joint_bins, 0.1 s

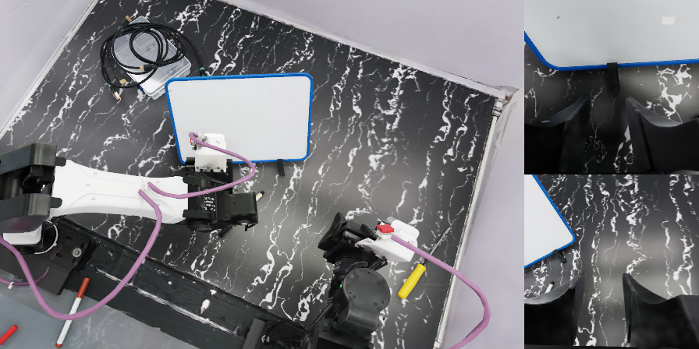R joints 6 29 24 -15 1 13, 253 -277 184, 94 6 -33, -1 -98 -18, 42. L joints -62 119 79 -50 -51 -83, 263 26 41, 69 35 -63, 40 -92 -7, 42. Camera 84 -164 822, 28 11 -95, 39 -92 1

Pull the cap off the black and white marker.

128 128 126 128 117 121 122 121 121 115 145 121 137 122
